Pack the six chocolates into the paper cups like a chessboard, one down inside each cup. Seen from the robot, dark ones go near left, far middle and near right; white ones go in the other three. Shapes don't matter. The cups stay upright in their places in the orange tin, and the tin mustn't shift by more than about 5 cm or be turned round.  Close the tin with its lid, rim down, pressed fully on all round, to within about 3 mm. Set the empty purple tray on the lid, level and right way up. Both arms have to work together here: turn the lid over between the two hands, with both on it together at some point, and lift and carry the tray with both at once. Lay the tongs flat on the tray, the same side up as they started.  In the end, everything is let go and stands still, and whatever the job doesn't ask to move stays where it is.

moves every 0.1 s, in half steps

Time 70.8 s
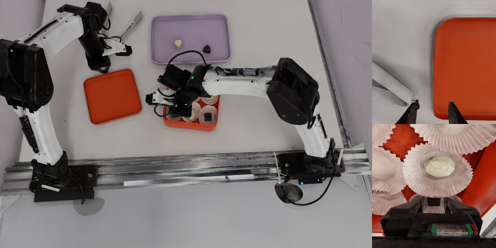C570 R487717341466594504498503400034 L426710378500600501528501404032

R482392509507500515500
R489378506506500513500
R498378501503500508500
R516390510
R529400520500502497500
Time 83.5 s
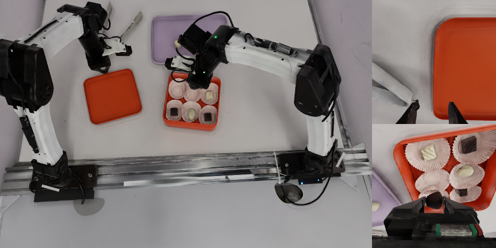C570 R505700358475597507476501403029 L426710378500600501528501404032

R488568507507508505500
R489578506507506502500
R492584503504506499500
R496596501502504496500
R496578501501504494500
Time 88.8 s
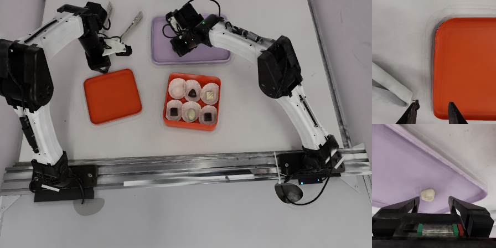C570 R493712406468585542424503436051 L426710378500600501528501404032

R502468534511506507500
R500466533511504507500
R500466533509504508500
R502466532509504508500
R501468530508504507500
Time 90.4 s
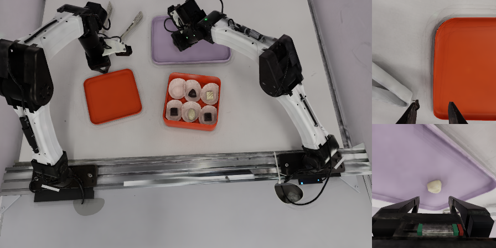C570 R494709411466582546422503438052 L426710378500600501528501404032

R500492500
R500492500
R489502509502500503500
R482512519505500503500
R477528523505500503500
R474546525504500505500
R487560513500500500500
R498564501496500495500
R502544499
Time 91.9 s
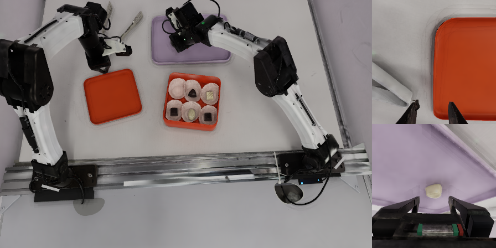C570 R492715414465581548422503438051 L426710378500600501528501404032

R503528498498500497495
R500518497498500497493
R500504500499500498493
R498494501500500500493
R497492500500500500493
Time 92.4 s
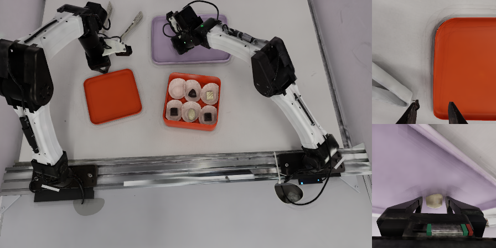C570 R492719413466582547422503438039 L426710378500600501528501404032

R497492500500500500493
R497494500500500500493
R497494500500500500493
R499494498500500500493
R499496498500500500493
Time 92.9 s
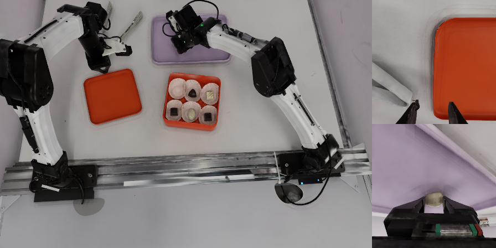C570 R492718414467582547422503438029 L426710378500600501528501404032

R499498498500500500493
R499498498500500500495
R499496498501500502495
R497470502504500505506
R494444505506500508500
R492420503507500509500
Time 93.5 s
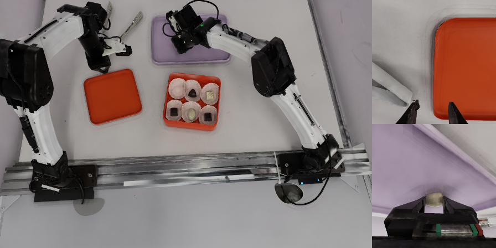C570 R492718413467582547422503438029 L426710378500600501528501404032

R494398502510500510500
R499390498509500508500
R502384493506500508500
R504396492505500506500
R506412488502500503500
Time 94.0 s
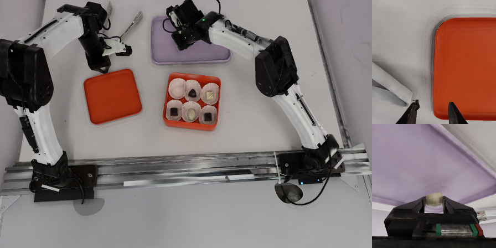C570 R493711413467582546422504438029 L426710378500600501528501404032

R507432487501500502500
R506444488
R501446492
R496442495505498506500
R496440498506500508500
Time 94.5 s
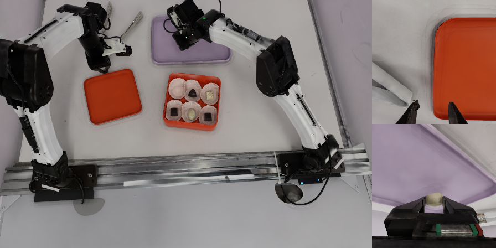C570 R495711411469584544422504438029 L426710378500600501528501404032

R494438499506498508500
R494438499506498508500
R494442499506498508500
R494454499505500506500
R494476499
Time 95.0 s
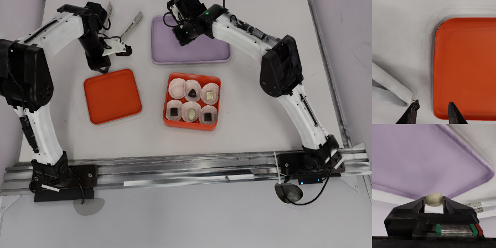C570 R494702412466581547422504438029 L426710378500600501528501404032

R496502498
R498518497
R499520496
R499520498
R500518500
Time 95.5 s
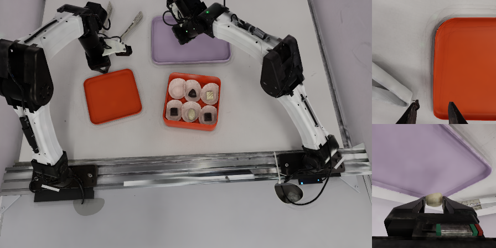C570 R494701411466581548422504438029 L426710378500600501528501404032

R500518500
R500520500
R500522500
R500520500
R500520500
R500512500
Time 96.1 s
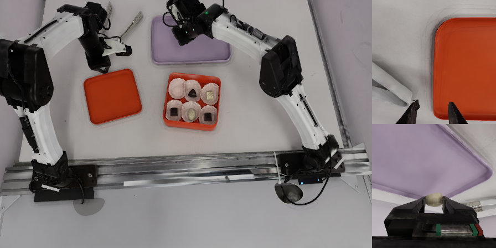C570 R494703411467582547422503438029 L426710378500600501528501404032

hold
hold
R500496500
R500496500
R500496500
hold
R500496500
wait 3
R495470494502496503500
R492444486507494505500
R490430467507490505500
R492418451505486503500
R494414431504480502500
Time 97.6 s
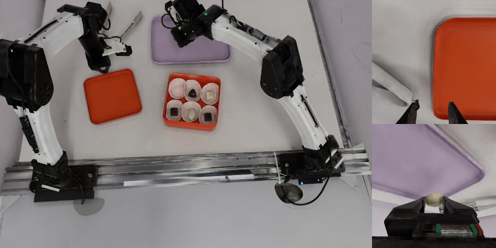C570 R492700407465582546423503436029 L426710378500600501528501404032

R496416421503476500500
R500432413501474494500
R502446409499472493500
R504462405497472490500
R507470403494472489500
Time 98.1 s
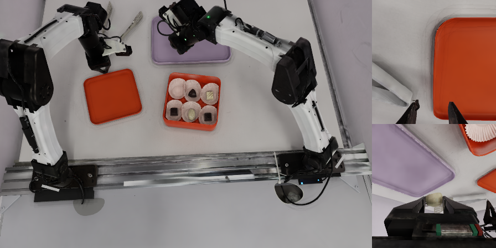C570 R490691392461583540433504426029 L426710378500600501528501404032

R507472403495472491500
R507474403497472492500
R507480403497472492500
R504482402497472492500
R504492408497472492500
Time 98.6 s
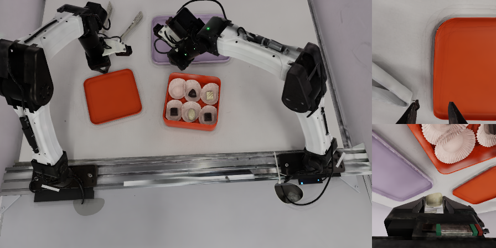C570 R489690375460586531444503417029 L426710378500600501528501404032

R506504411497474492500
R507524425498478494500
R506540439499480496500
R501552466502486499500
R494558487502490503500
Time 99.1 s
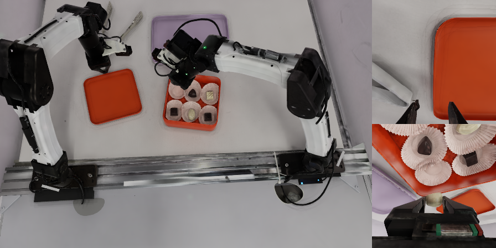C570 R490699362463590523453503412029 L426710378500600501528501404032

R495562497504492505500
R494572499502494503500
R499586498502494499500
R502598499499494496500
R503580498499494496500
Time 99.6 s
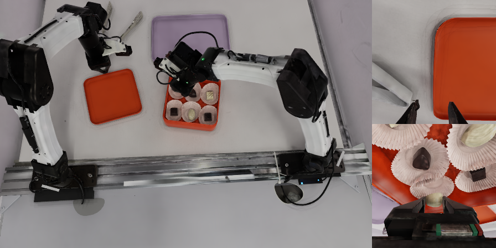C570 R490711361463590522454503411029 L426710378500600501528501404032

R503556498499494496500
R502526499
R500512500
R502514499
R503514498
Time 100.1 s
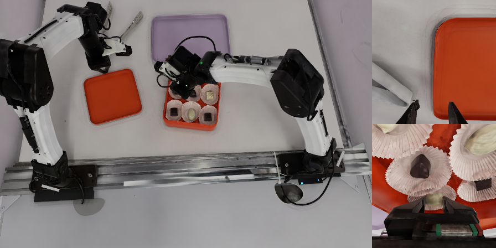C570 R490714362462590522454503411029 L426710378500600501528501404032

R505516496500496497514
R506516495498498497510
R508514497498498497507
R503510498
R503506500
